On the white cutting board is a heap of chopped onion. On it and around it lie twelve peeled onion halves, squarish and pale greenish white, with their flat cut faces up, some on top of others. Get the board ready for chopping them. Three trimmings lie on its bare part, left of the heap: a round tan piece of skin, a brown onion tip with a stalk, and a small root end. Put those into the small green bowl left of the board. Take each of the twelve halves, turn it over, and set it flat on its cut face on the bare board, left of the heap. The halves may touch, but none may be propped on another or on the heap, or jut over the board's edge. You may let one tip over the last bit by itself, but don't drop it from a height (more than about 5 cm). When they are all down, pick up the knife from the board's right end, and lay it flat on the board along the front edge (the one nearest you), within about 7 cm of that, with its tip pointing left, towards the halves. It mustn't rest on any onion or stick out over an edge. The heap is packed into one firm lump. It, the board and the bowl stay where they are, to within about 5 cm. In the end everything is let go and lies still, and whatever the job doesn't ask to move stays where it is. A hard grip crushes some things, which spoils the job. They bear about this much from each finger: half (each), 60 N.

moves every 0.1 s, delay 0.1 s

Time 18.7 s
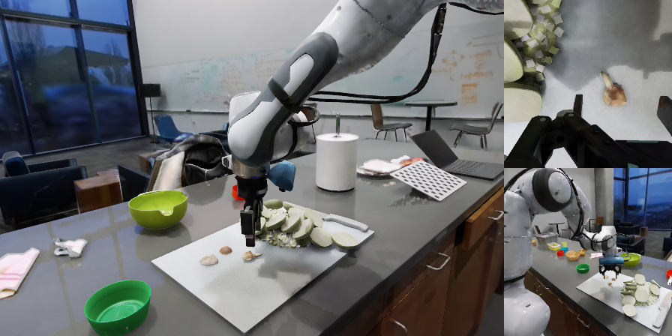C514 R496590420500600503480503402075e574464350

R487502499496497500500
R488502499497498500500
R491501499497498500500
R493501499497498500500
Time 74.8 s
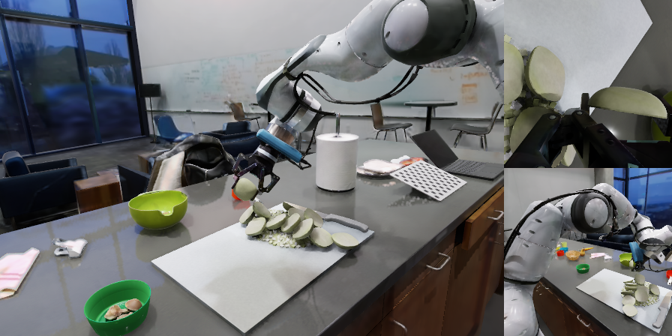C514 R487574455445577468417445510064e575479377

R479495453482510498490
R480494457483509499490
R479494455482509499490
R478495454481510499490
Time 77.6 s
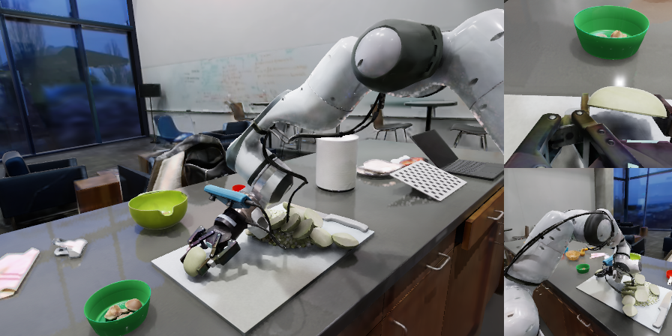C514 R459596402438541433427501569064e563490380

R493508503500504501490
R493506503500504501490
R493505503500504502490
R493503503501504502514
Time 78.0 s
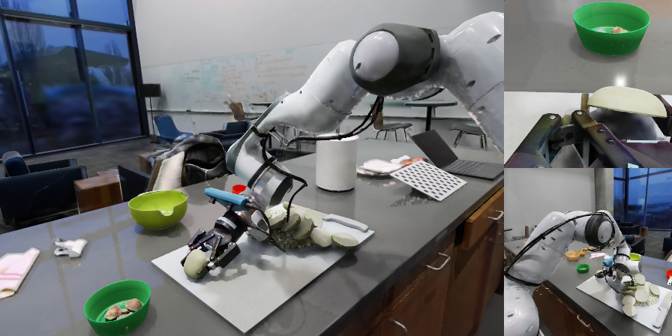C514 R459598402438541433428502569064e563491381

R493502503501504502513
R494502503501504502513
R494502503501504502505
R496503501501503501500
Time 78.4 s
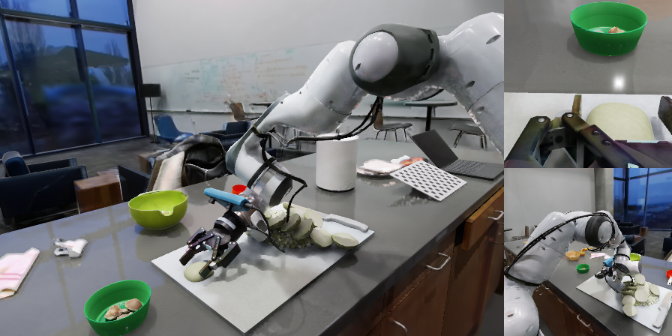C514 R458598403436541435429502570077e563491381

R498503500
R501502499
R502501498
R502500498
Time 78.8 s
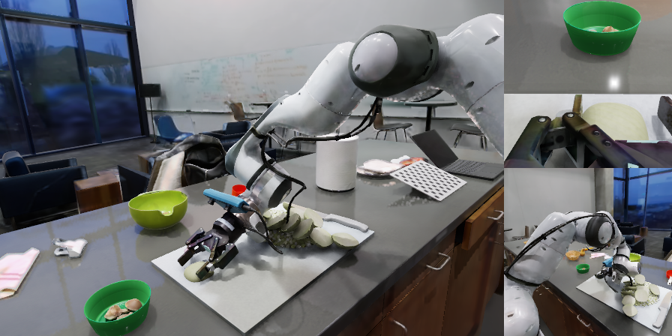C514 R457599403435541436430501571076e562492381

R502499499
R502499499
R501498499
R501498500
R501498500
R501498500
R501498500
R501498500
R501498500
hold
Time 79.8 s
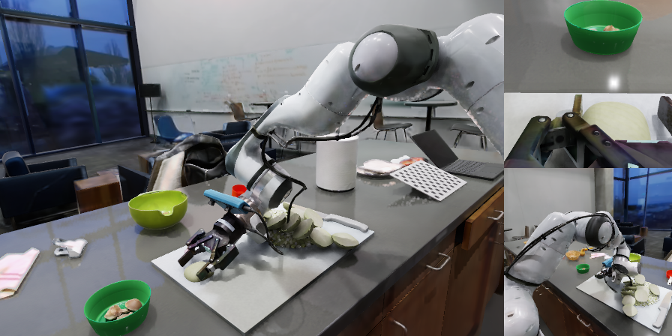C514 R457599403435541436430500571076e562491381

hold
hold
hold
hold
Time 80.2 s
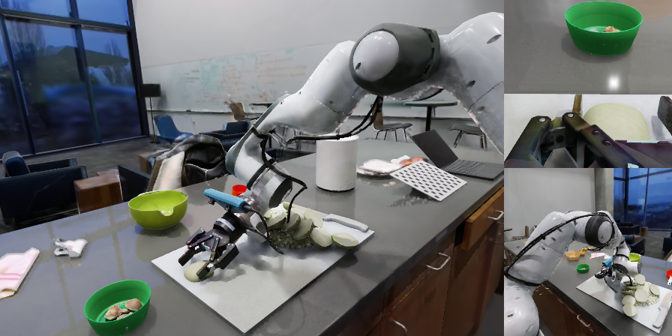C514 R457599403435541436430500572076e563490380

hold
R506483505501503498500
R512465509501505495500
R523460516502510492512
R532460520503513488512
R533470517503513488510
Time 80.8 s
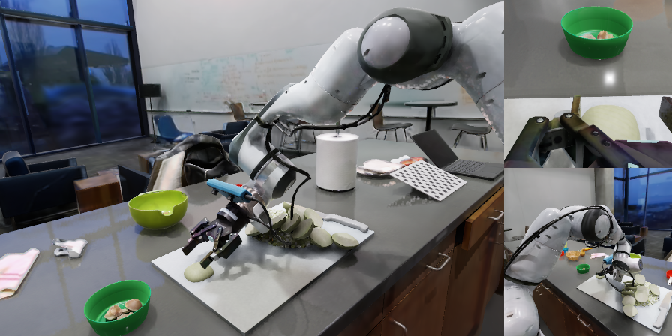C514 R461590408433546442435501576087e566484377

R536478516502513488500
R538485516502514487500
R536491515502513488500
R538492517502513488500
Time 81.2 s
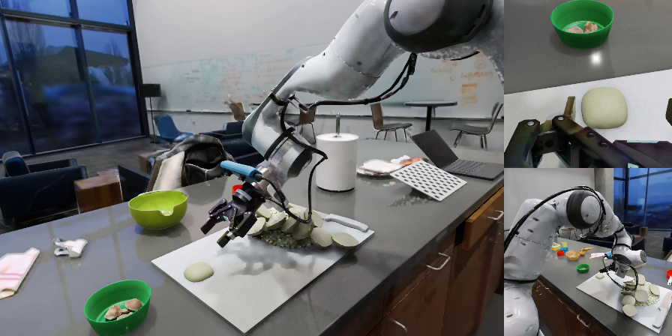C514 R471585415430555454447504585088e573474369

R539492518502513487500
R536492517502512488500
R537492518502512487500
R538491520502512486500
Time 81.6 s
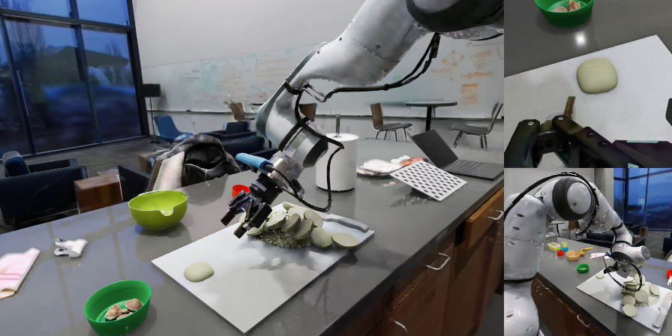C514 R482583422431564466460506591088e577469364

R535492518502511487500
R535492519502512487500
R536493520502513487500
R533494518502512488500
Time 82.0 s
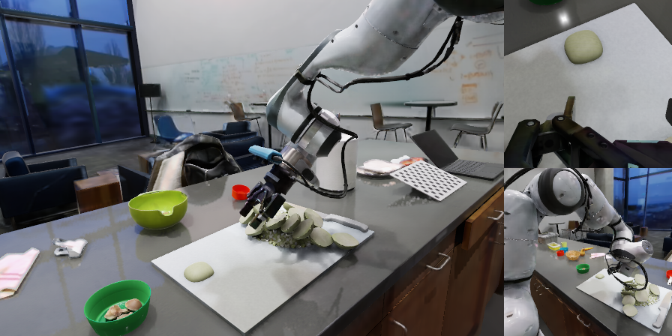C514 R493581429435573477473506596088e581465359

R534493519502512488500
R535493520503513487500
R532493519502512488500
R532492519502512488500
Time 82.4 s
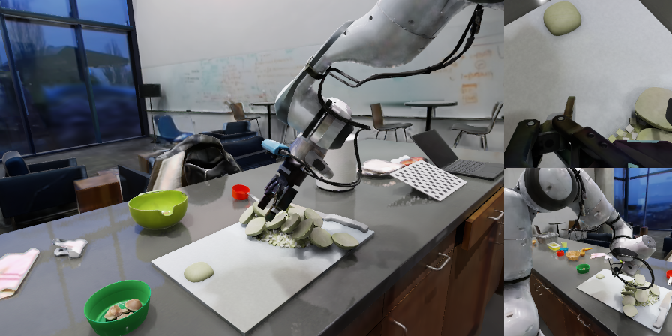C514 R504580437441580488487505599088e585462355

R531492519502512488500
R530492519502512489500
R519494513502508492500
R516494511501507493500
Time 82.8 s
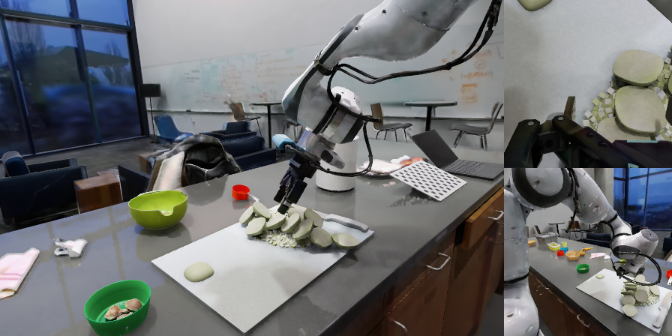C514 R514578443449586497499503600088e587461352

R513495509501506493500
R512495510501506494500
R510495509501505494500
R509495507500504495500
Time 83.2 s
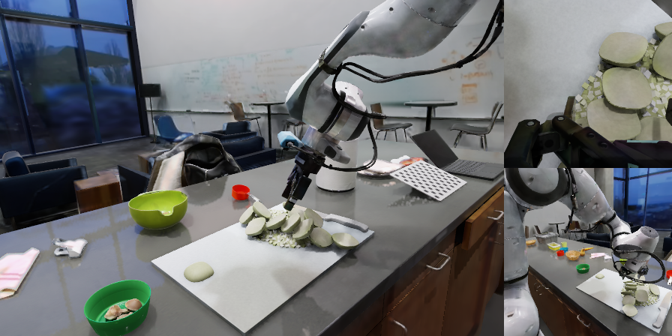C514 R519577446453588502505501600088e588460351

R507496506500504495500
R506496506500503496500
R505496506501503496500
R505496506501503496500
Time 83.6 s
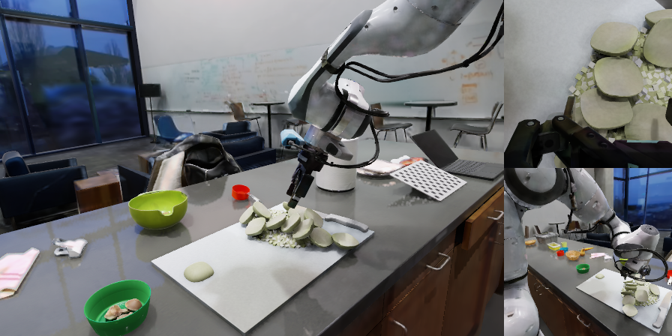C514 R522577448456590504508500600088e589460350

R504497505500502497500
R501497503500502497500
R499498502
R498498501
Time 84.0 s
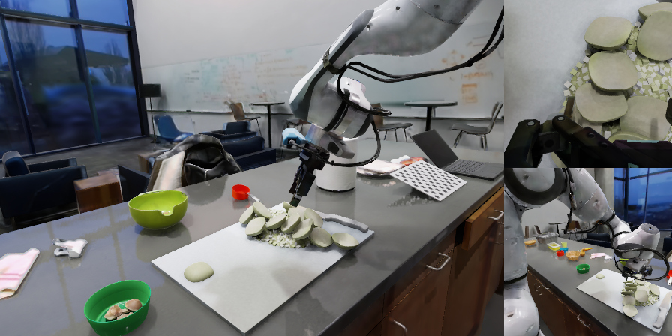C514 R523577449457590505511499599088e589460350

R497498501
R497498501
R497497502
R498498502
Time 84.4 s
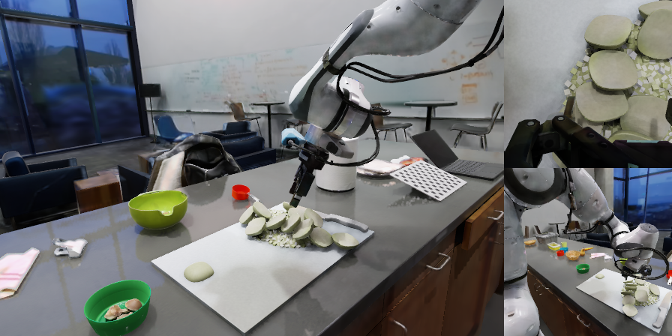C514 R523576448458591505511499599088e589460350

R498498503
R499499503
R499500503
hold
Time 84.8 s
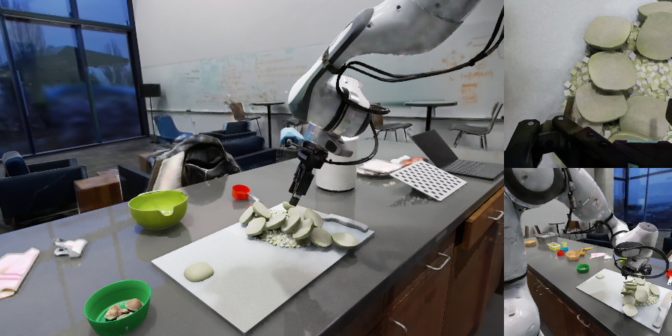C514 R523576449459591506511499599088e589460349

hold
hold
hold
R499502500
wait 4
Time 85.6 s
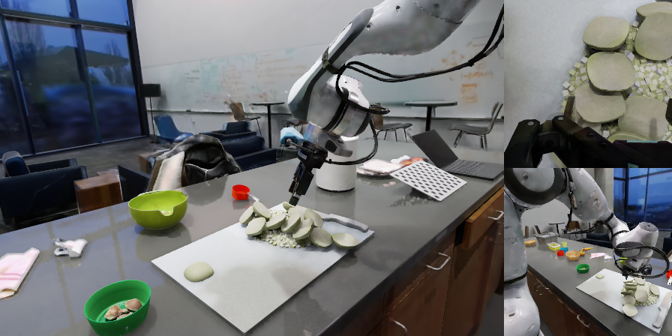C514 R523576449459591506511499599088e589460350

hold
hold
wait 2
R491506501500499508493
R481512503501499515493
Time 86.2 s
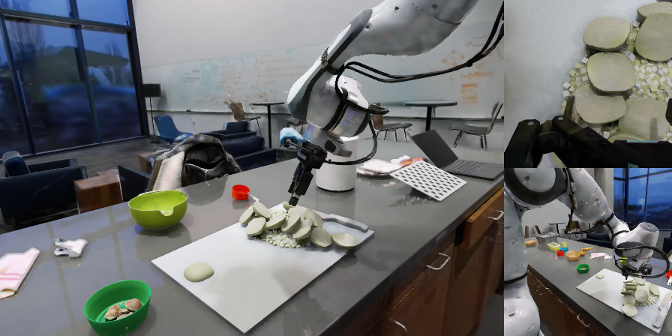C514 R522576449458591505511500599087e588460351

R474520505502499520495
R474526507503499521500
R479530509504499516500
R484532509504499511500
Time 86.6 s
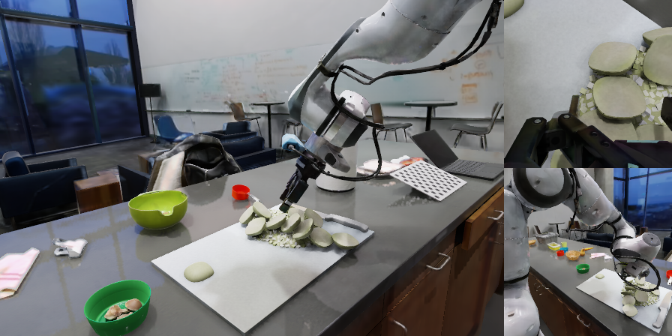C514 R514582448441580504510502599081e586462355

R487531509503500506500
R488529508503500503500
R490524508503501501500
R493519508503501501500
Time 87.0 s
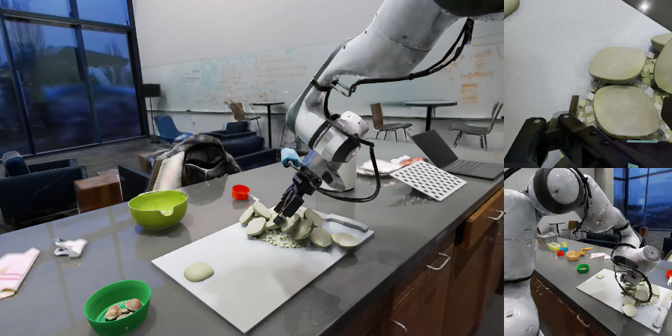C514 R510590448437577503509503600081e582466361

R497514508503501500500
R500510508503501500500
R502507507504502500500
R502505506504502500500
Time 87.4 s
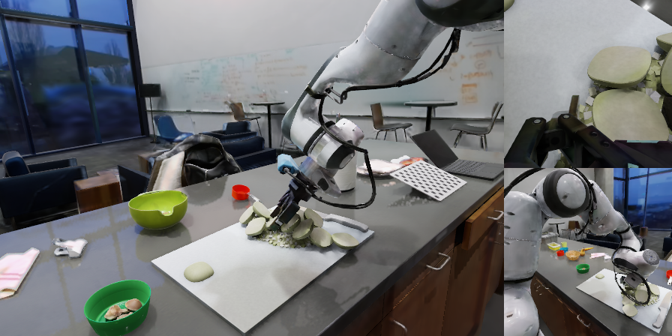C514 R508594449437577503509503600081e580468364

R503504505504502500500
R503503505503501500500
R504503505503501500500
R504503505503501500500
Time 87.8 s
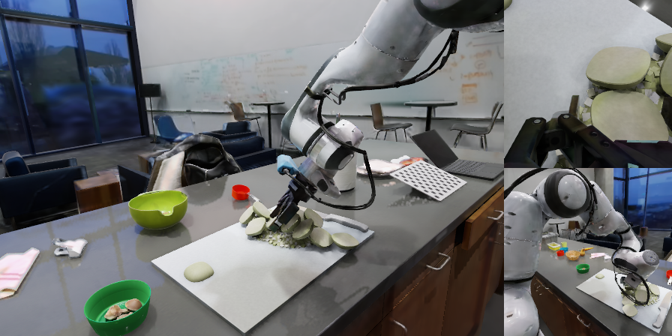C514 R508594450436577504509503600081e580468364

R503503504503501500466
R502503502502501500466
R501502500501501500469
R501500499500500500479
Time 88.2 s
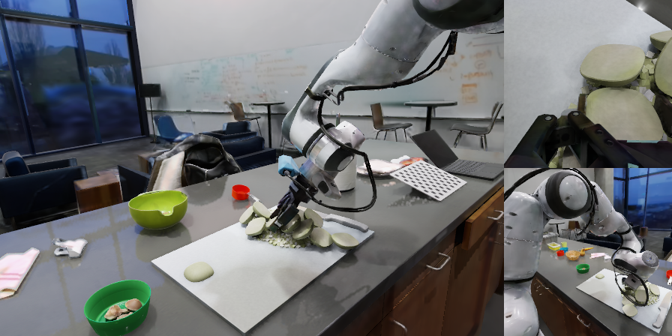C514 R508595450436577506510500600065e580468364

R503500500500500499483
R503500500500500499484
R503500500500500499484
R503500500
R503500500
R503500500
R503500500
R507487499500500498490
R511475498501499497490
R512460495503497491490
R510447490503496486490
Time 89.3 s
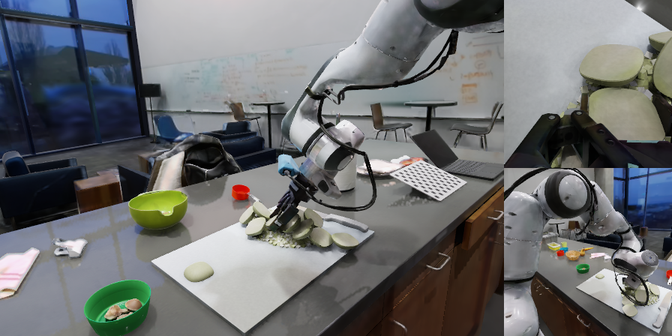C514 R510592452438578507508498600064e581467362

R504439483504495482490
R498437476505495480490
R498455477503497485490
R502473480501500491490
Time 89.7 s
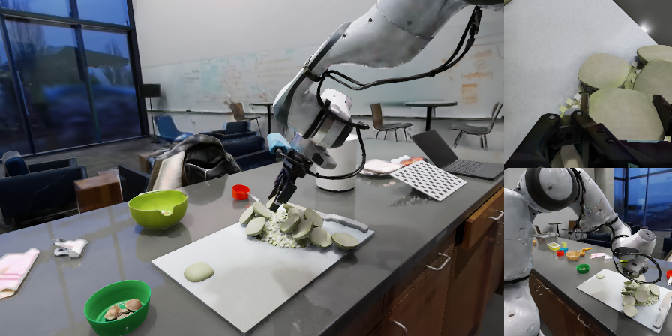C514 R508576450452587508499491600064e584463355

R509491486500501495490
R513500491499502496490
R512502493499502497490
R509499493499502498490
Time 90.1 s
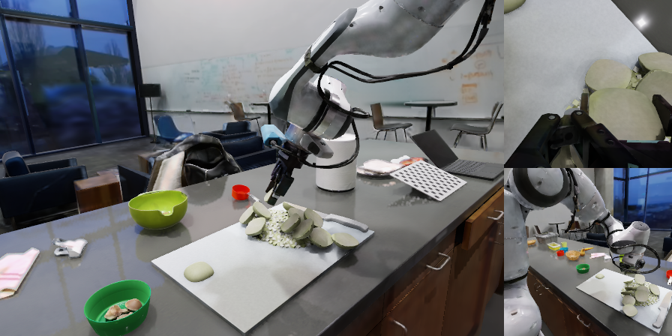C514 R509574448454589508499490599064e586461351

R505497493
R502495493
R500495495
R500497497
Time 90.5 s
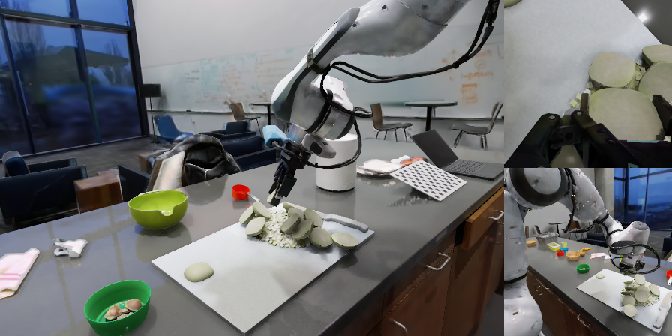C514 R510573447455589509500490600064e586460350

hold
hold
R500502502
R500501502
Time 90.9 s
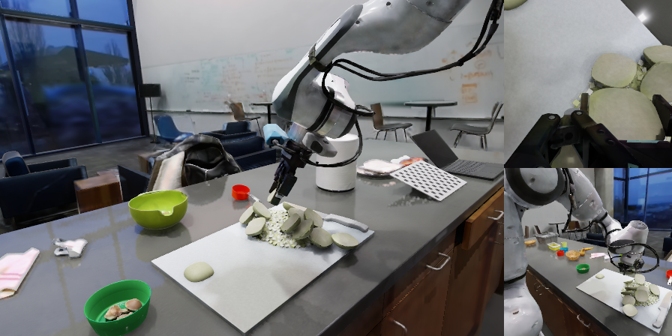C514 R510573446455589509500491600064e587460349

R499501502
R499501502
R499501502
R499501502
R499501502
R499501502
R496504495502497492490
R494508488504494485490
R490510482506493479490
R486510478507492478490
R486510476508492478490
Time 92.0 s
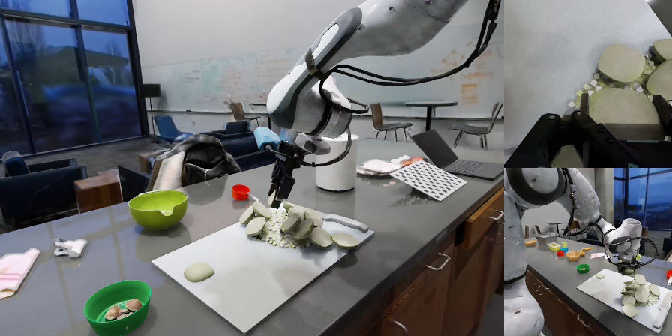C514 R509575442472595511490486598064e586460348

R488510477508492477490
R491511477507492477490
R493510477507493476490
R493509479507493476490
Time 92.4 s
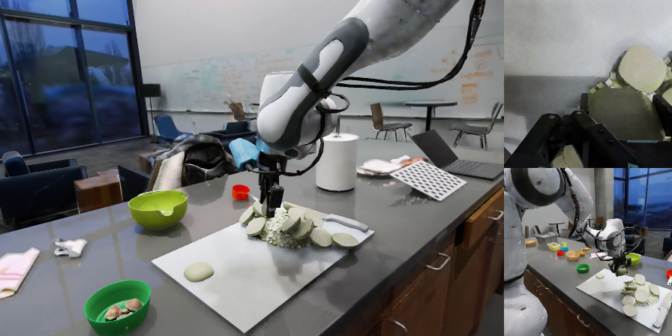C514 R505578434493598519476480595064e583460346

R492507480507493475490
R491507481507493475490
R490507482507492475490
R489508483507492474490
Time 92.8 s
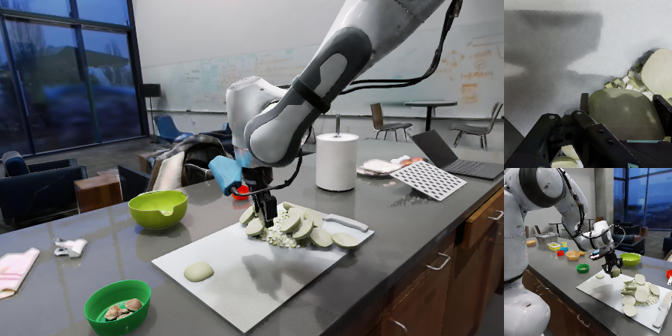C514 R504580427515595528463479590064e578462346

R489508483507492474490
R489509483508493474490
R488509484508492474490
R488510484508492474490
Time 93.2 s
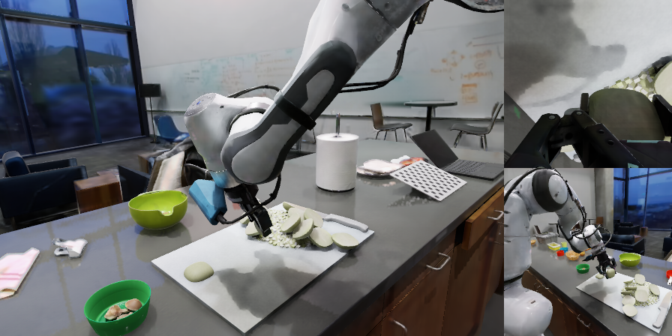C514 R501582420534586538450482585064e569465346

R488510484508492474490
R488512484508492474490
R488513485508492474490
R489515486508492474490
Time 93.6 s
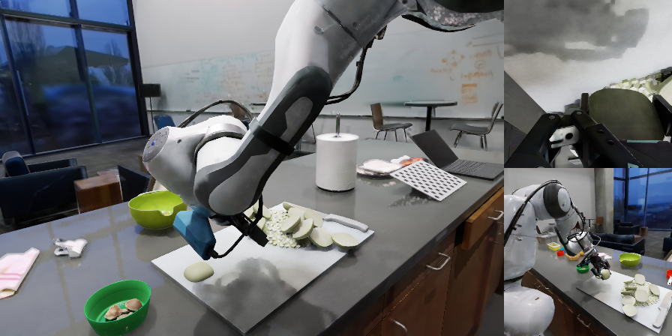C514 R499586414550571549438489578064e558471345

R490517488509492474490
R492520493507494478490
R494521497505496483490
R496518500503498488490
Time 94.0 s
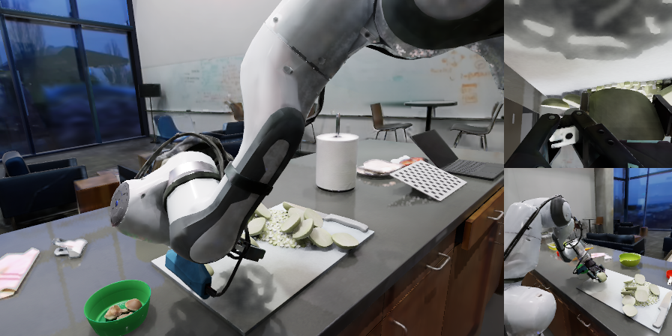C514 R497592410559555559431497572064e548479343

R497513503502500492490
R498509503501500495490
R499507502501501496490
R500504501501501497490
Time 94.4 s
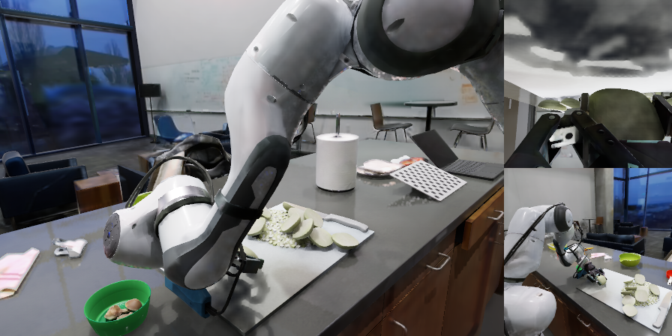C514 R496596410561552560430499571064e543483344

R500504501
R501505501
R501505501
R501505501
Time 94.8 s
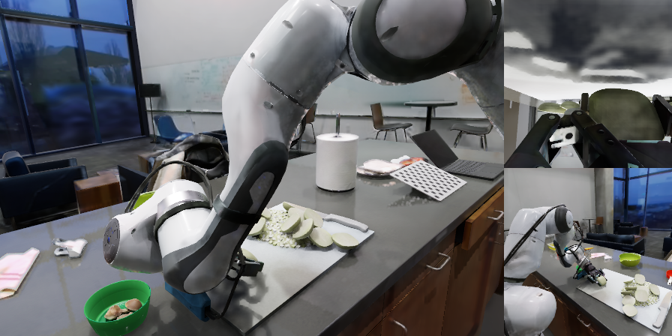C514 R496598410561551560430499572064e542485344

R500504501
R500503501
R499501501500500498514
R499500501500500498512
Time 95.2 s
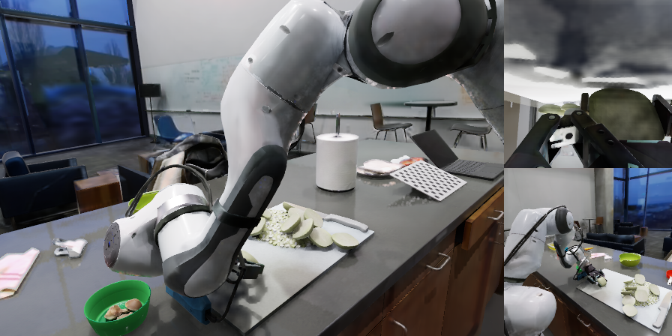C514 R496599410561551560430499572064e542485344

R500500501500500498512
R500500500500500498505
hold
hold
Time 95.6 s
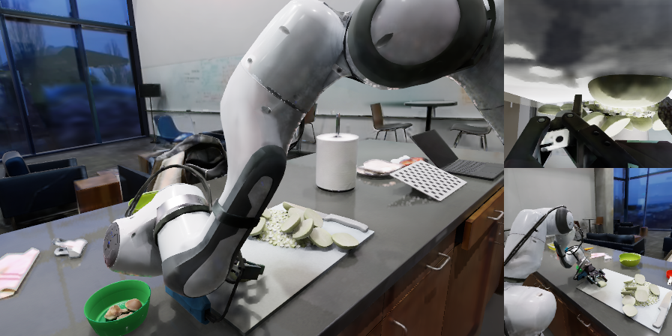C514 R496599411561551560430499572076e541486344

hold
hold
hold
hold
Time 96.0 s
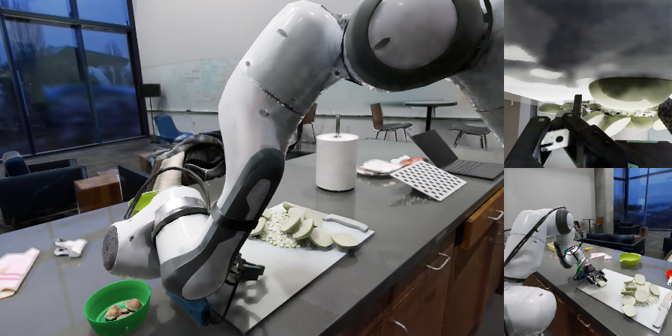C514 R496599410562550561430499572076e541486344

hold
hold
hold
hold
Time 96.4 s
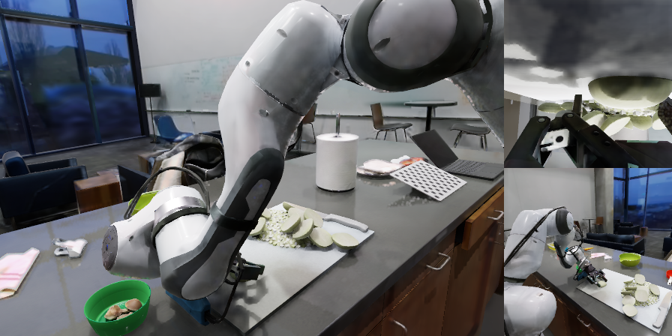C514 R496599411562550561430500572076e541486344

hold
R500482501497498502500
R500464503494496505500
R505456512490492510512
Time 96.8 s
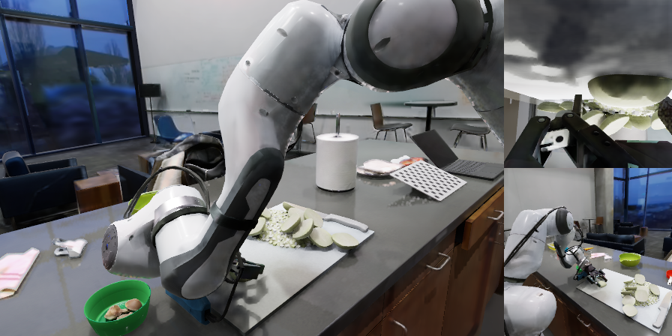C514 R495597411561550561429501571076e543484344

R513454519485489514512
R524462527482487517509
R532470531481486518500
R529482519486490514500
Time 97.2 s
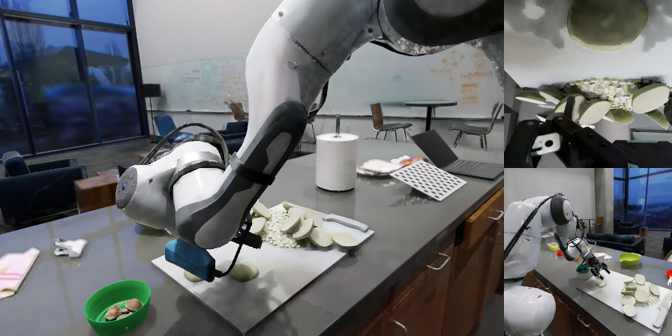C514 R496585421548566558422502562088e555474345

R529488517486489513500
R526493516485488514500
R519497509488491512500
R523496515486491513500
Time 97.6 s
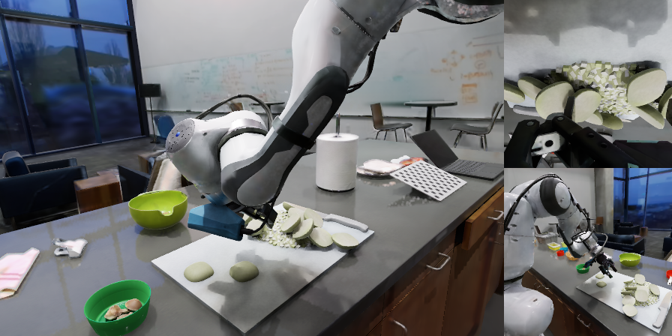C514 R502581430534577554415500553088e568466347

R523495518485490515500
R518496512487492512500
R521494517487491514500
R520495519485490515500
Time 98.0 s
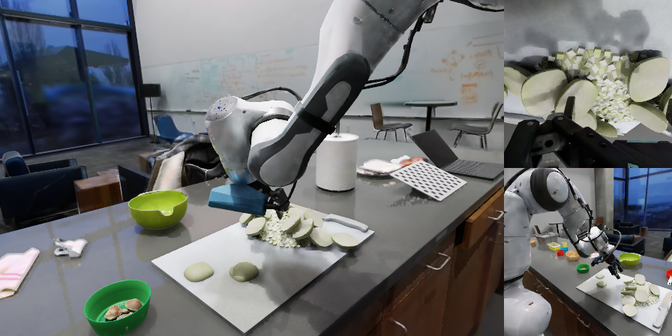C514 R507580438521586546411498545088e575463348

R515496512488492513500
R518495518488492513500
R519495521487490515500
R514497514490492512500
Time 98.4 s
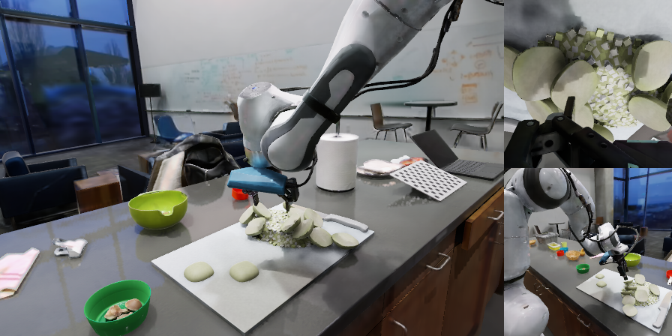C514 R511579446507594534407494537088e580462350

R517496521489492513500
R518496525488491514500
R511496519490493512500
R513495527490492513500
